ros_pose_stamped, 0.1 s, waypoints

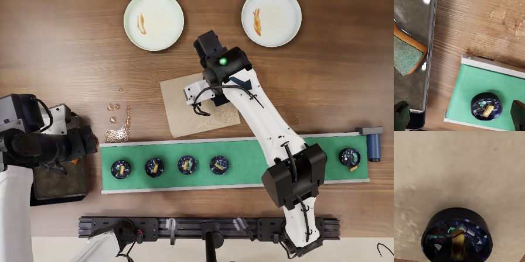R 417 -29 28, -2 -1 -100, 93 37 -2, 9. L 256 333 138, -1 0 -100, 31 -95 0, 82. Camera 288 32 749, 1 0 -100, 0 -100 0
right_pose: {position: {x: 0.4166, y: -0.0292, z: 0.0276}, orientation: {x: -0.561, y: -0.828, z: 0.009, w: 0.003}}
right_gripper: {position: 0.0094}
left_pose: {position: {x: 0.2558, y: 0.3331, z: 0.1377}, orientation: {x: 0.987, y: 0.158, z: -0.006, w: 0.001}}
left_gripper: {position: 0.0819}

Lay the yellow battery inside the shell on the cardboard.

right_pose: {position: {x: 0.4167, y: -0.0285, z: 0.0302}, orientation: {x: -0.558, y: -0.830, z: 0.001, w: 0.002}}
right_gripper: {position: 0.0009}
left_pose: {position: {x: 0.2563, y: 0.3331, z: 0.1368}, orientation: {x: 0.988, y: 0.154, z: -0.002, w: 0.002}}
left_gripper: {position: 0.0829}
